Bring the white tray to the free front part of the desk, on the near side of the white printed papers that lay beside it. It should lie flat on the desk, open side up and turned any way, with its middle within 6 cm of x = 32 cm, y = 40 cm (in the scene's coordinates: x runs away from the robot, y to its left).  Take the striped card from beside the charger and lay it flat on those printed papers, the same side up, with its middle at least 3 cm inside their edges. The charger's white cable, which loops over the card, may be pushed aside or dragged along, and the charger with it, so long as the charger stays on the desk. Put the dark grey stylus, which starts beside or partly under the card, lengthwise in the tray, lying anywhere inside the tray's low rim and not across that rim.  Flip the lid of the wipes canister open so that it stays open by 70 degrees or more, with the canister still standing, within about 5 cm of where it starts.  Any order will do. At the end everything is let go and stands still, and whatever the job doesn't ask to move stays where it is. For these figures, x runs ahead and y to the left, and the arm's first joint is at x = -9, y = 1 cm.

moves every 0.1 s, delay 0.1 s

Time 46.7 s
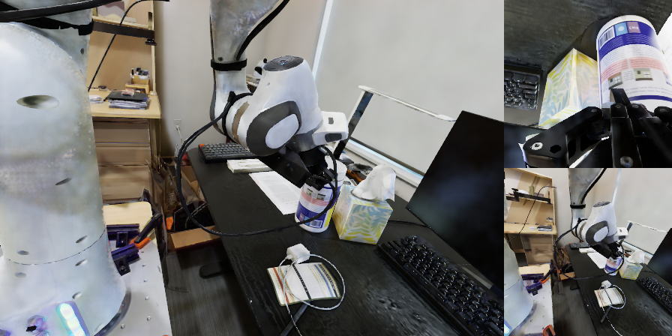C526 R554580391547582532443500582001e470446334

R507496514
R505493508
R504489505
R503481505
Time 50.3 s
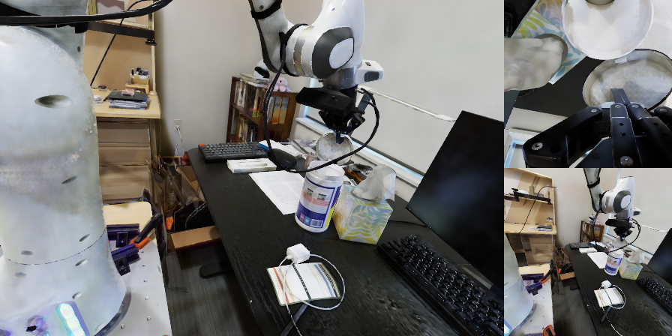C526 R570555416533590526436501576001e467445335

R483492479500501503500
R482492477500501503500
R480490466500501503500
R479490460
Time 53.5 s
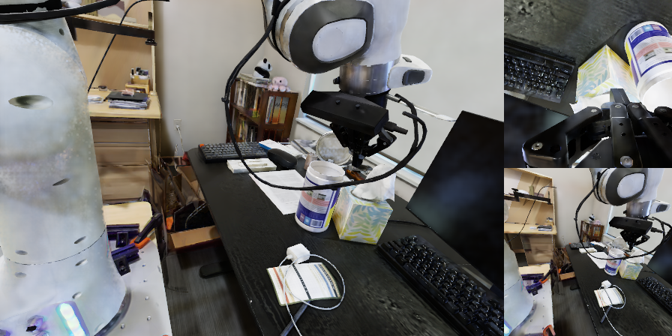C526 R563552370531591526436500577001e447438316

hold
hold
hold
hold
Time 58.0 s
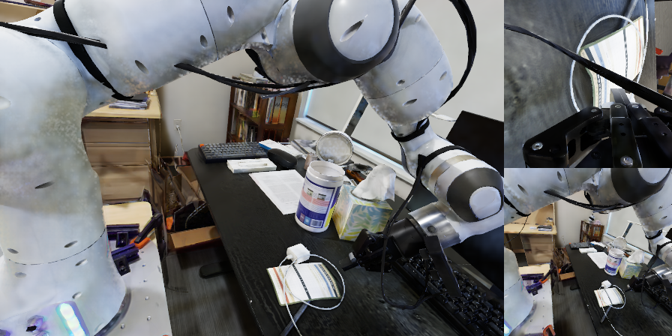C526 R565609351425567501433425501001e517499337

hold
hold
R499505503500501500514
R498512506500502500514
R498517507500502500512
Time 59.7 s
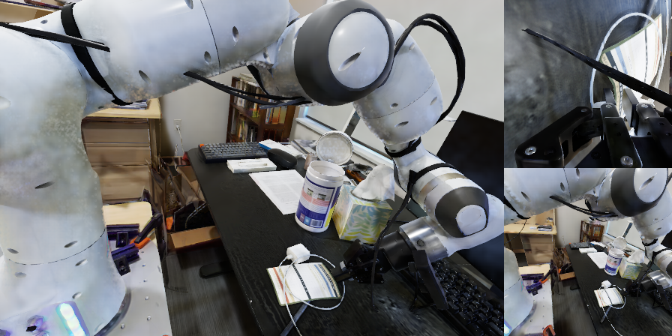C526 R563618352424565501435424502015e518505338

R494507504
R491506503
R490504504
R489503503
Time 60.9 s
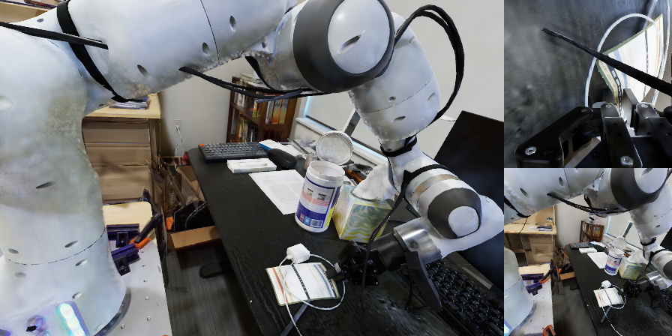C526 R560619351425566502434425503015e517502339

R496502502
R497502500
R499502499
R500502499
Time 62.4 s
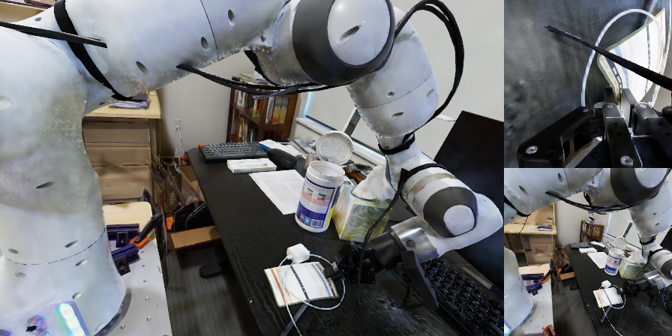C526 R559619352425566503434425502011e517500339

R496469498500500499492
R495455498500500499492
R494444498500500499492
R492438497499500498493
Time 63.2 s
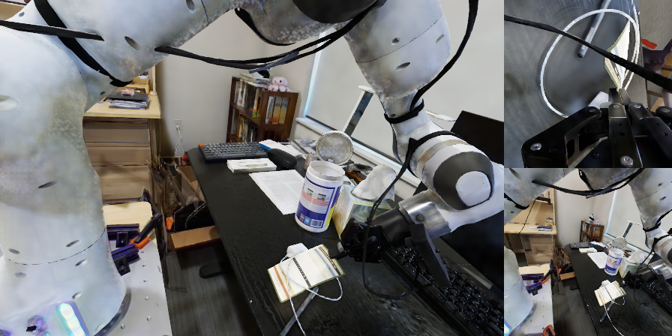C526 R557602352429570506430428503003e510483338

R485439492494511477500
R483439493494512476498
R481440493494512475499
R480442492494512475500
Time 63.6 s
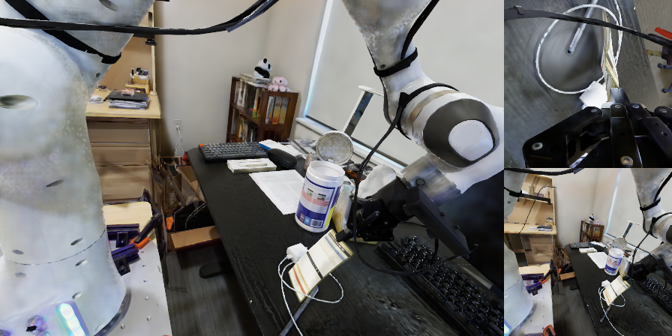C526 R557588351446584509417446513001e495462335

R480442492494512475500
R483456493495509482500
R486469495497506489500
R491482495498503494500
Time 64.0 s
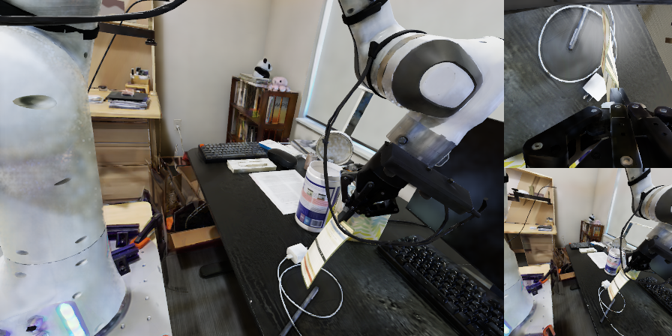C526 R553575350466594510409465523001e477448329

R497490494497502497500
R501493494497501498500
R504492495496501498500
R504491497497501498500
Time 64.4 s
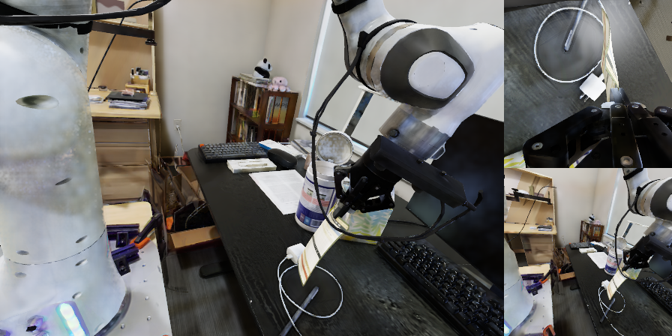C526 R551574350469594510409467525001e472445326

R503492499
R502494499
R501497499
hold
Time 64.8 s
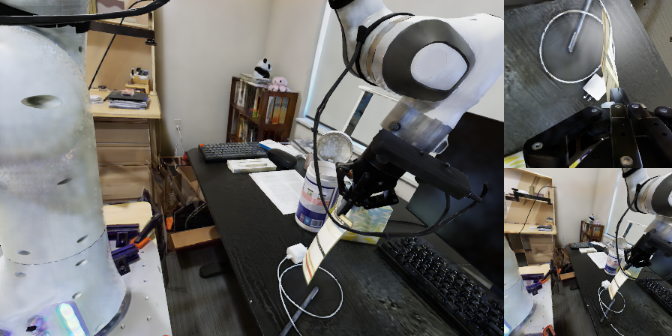C526 R552572349471595508409469526000e471445326

hold
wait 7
R493501514499506499500
R487501527499513498500
R485501531499514497500
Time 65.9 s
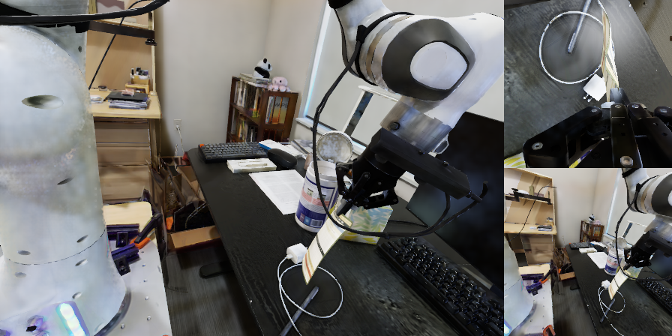C526 R551572350470595508410469529000e470444326

R483500539499517496500
R481498543500520495500
R483497538501518495500
R481497540501520495500
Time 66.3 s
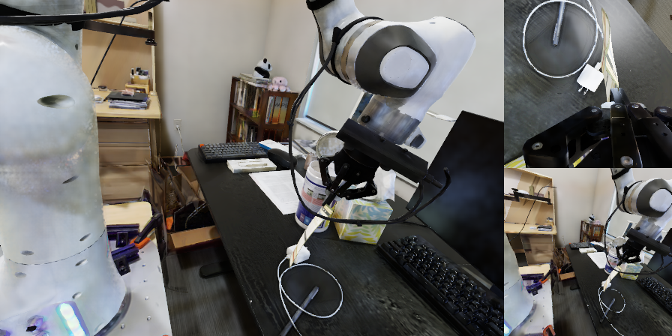C526 R547573360474596508414473544000e467443327

R480497542501522494500
R483497537502519495500
R481497539502520495500
R481497541501522495500
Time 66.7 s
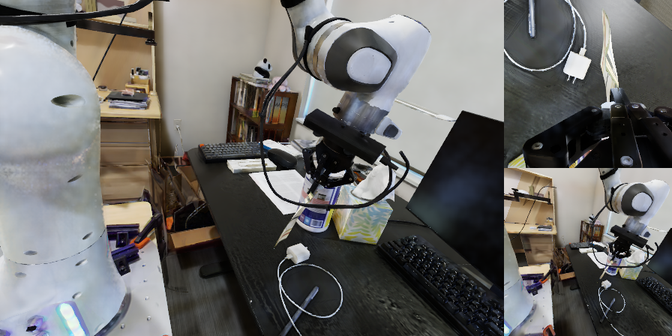C526 R541574371479597509423478560000e463442326

R483497536501519495500
R481497538501520495500
R480497539501521495500
R482497533501519496500
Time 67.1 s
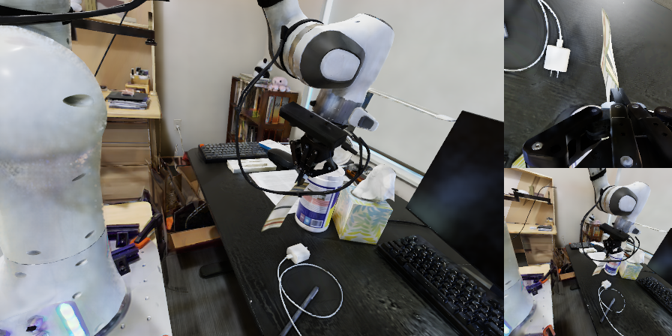C526 R536574382485598511435482574000e460441327

R482498532501521496500
R483498530502524497500
R483498529503526497500
R482498528504527498500
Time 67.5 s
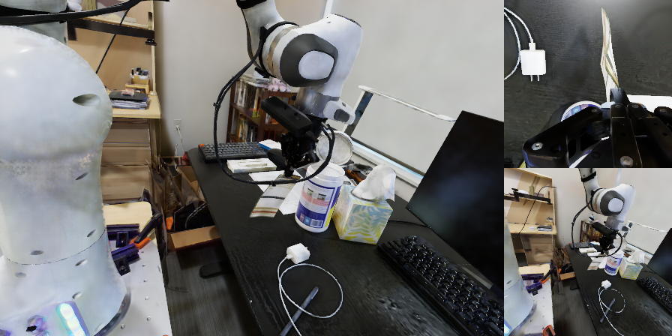C526 R531574392491599513451484586000e458441327

R481498528504528499500
R481498528505529499500
R481498528505529499500
R481499528506530500500
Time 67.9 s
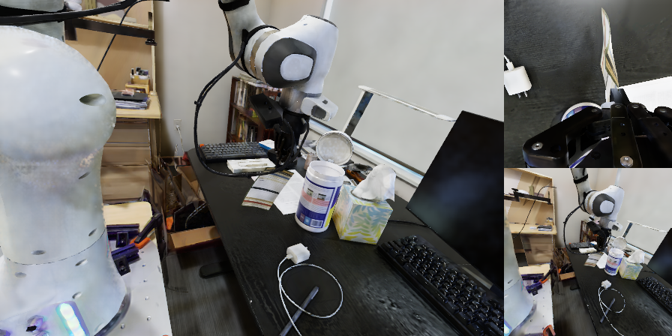C526 R526575400496599516475484596000e456441328

R482499527506530500500
R484499527506529500500
R488499526505529500500
R491500526505529500500
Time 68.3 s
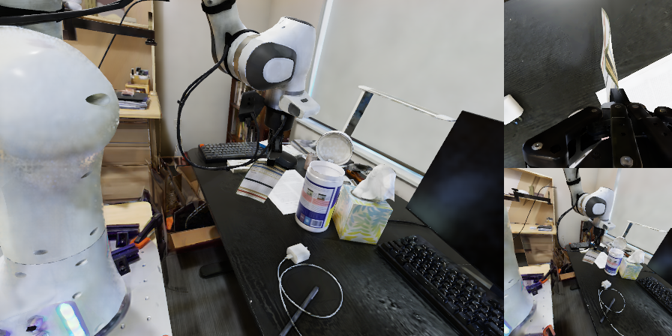C526 R520575408502598520503480598000e455441330

R496502529505528499500
R501505532506527498500
R510508538508521497500
R518510542510516496500
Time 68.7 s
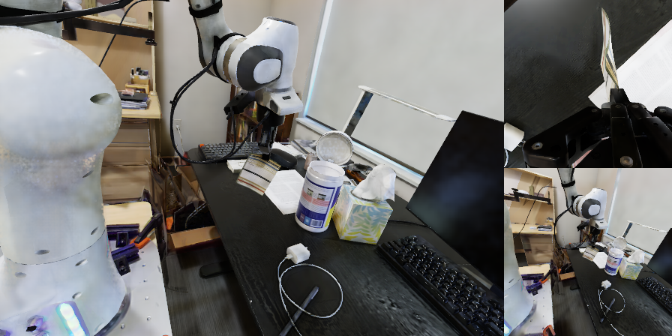C526 R518575418510597524532474591000e455442333

R525511546510512495500
R522510537508509497500
R526510537508508497500
R530509538509508497500
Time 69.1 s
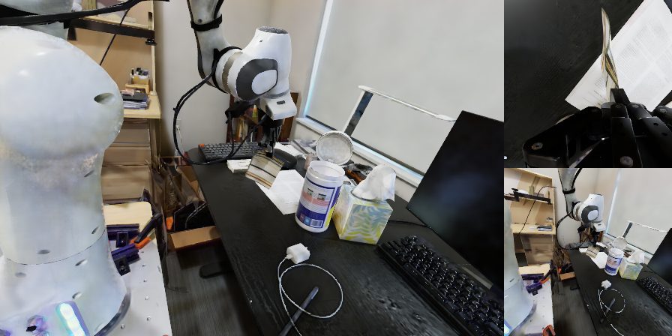C526 R523577427516594530538466586000e459444339

R534509541510508496500
R528509534508507497500
R529510535508507497500
R531510537509508497500
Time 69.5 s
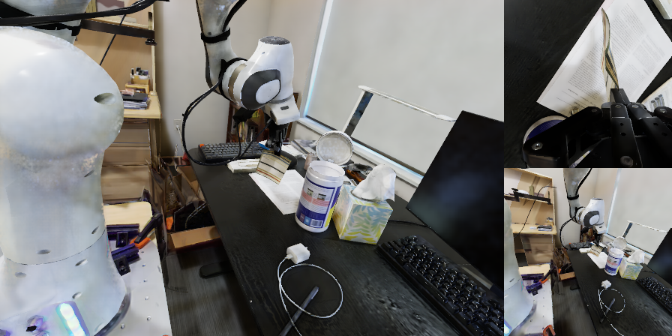C526 R531578436522591536540458581000e464448346

R534510541510508496500
R528509534509507497500
R530511534509507497500
R532510536509508497500
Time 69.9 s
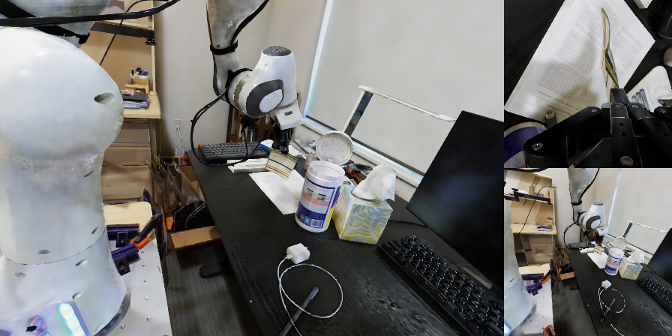C526 R538580446528586542542450576000e469453353

R537510539510509497500
R532509532509508498500
R530518531508507498500
R529526530508507498500
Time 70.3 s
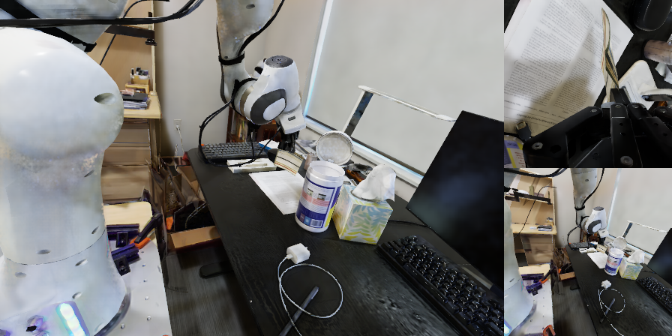C526 R546581455533582547544443569000e474460359

R528528528507507498500
R523530520506506499500
R517530512504505500500
R508527501504504500500
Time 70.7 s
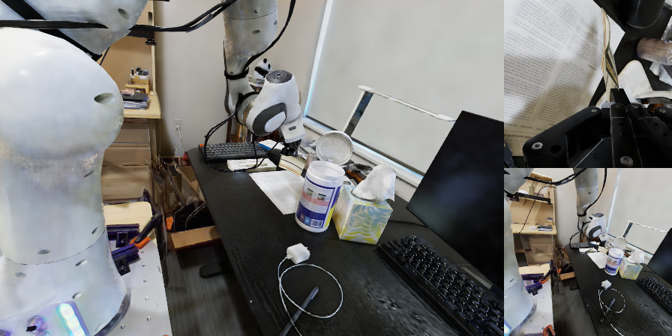C526 R551588462537579549545439565000e478468365

R501523491503504500500
R495527483502503501500
R489536475501503502500
R490534476499502503500
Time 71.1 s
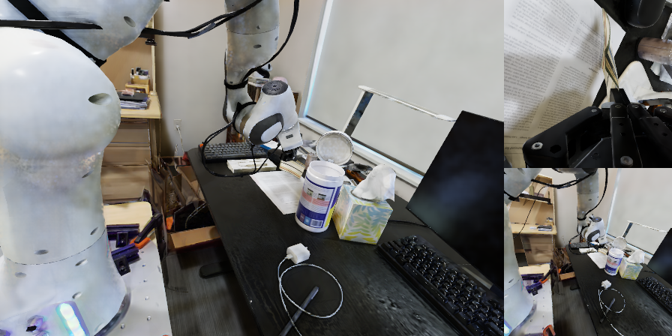C526 R551592462539576551545435562001e481472367

R489540474498501503500
R490542476497500503500
R491543477497500503499
R494537480497500502498
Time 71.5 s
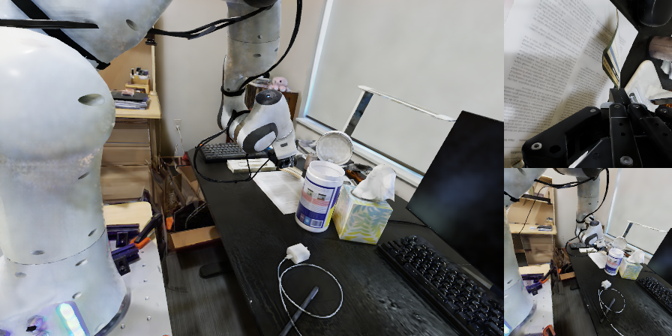C526 R548598458540576552546435561003e484474367

R495535483498500502498
R496532485498500502497
R497530485498500503497
R497529486498500503497
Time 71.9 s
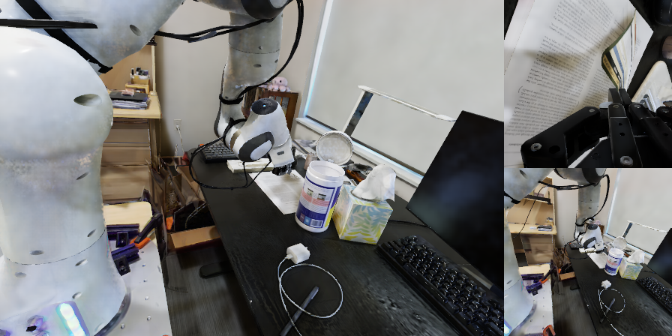C526 R546603456540576551545435561004e486477368

R498527486498500502497
R498526487
R498526487498500502496
R498525488498500502496
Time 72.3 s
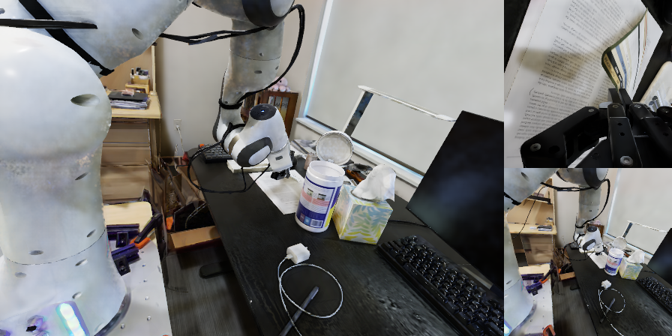C526 R546607455540576551546435561005e488479368

R499521489498500502496
R500518490498500502496
R500516491498500502496
R501515491
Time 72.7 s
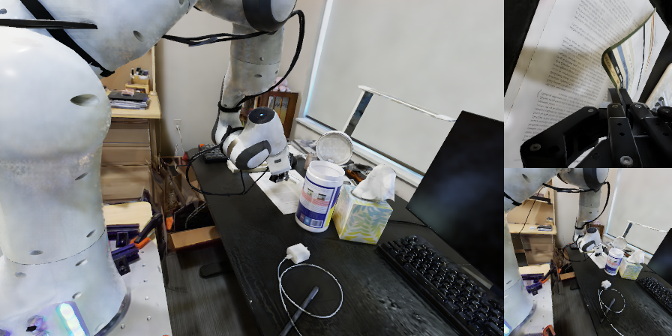C526 R545609454540576551546435561005e488481369

R501515491
R501514492
R501510494
R501505497
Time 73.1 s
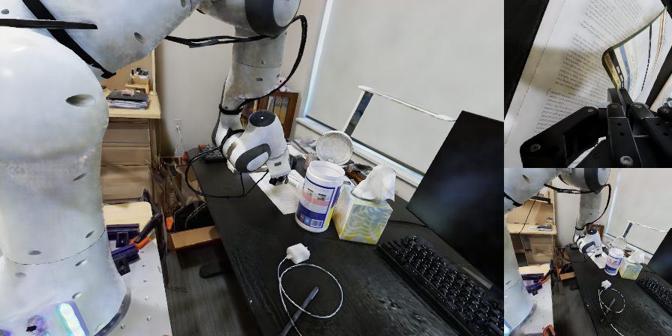C526 R545612452538577550546437562006e490482368

hold
R501498501
R501497501
R501497501
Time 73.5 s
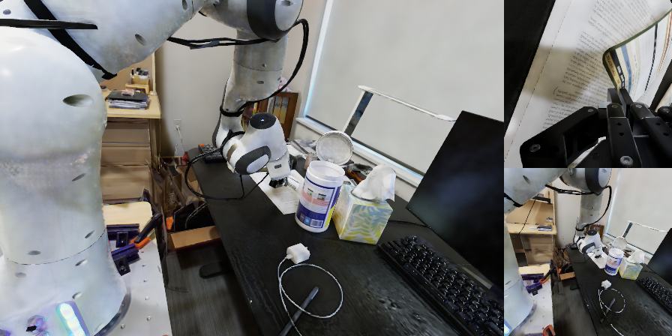C526 R545613452538578550547437562006e491483368

R501497501
R501497501
R501497501
R501497501
R500497501
R500498500
R500498500
R498503498499500501515
R496508496498500502515
R493510491496500503514
R491509488495500504500
